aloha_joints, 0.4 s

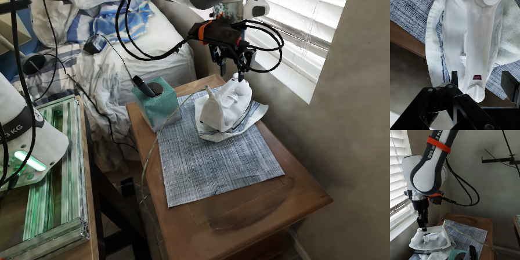R joints -17 28 16 -124 -17 151 -13, 564 1 164, 1 -1 -100, -45 89 -1, 58. Camera 273 -488 551, 19 65 -74, 91 -40 -12
[-0.299, 0.485, 0.283, -2.171, -0.301, 2.643, -0.233, 0.66]

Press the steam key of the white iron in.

[-0.274, 0.495, 0.300, -2.132, -0.275, 2.589, -0.205, 0.66]
